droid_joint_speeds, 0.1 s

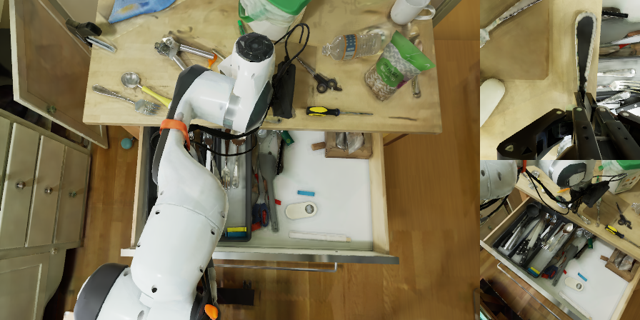R joints -20 44 7 -70 -5 112 -104, 716 -204 253, -2 1 -100, -100 1 2, 9. Camera 412 -212 1127, 19 2 -98, 10 -100 0

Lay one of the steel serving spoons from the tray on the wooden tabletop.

[-0.01, 0.00, 0.01, 0.00, -0.01, 0.00, 0.00, 1.00]
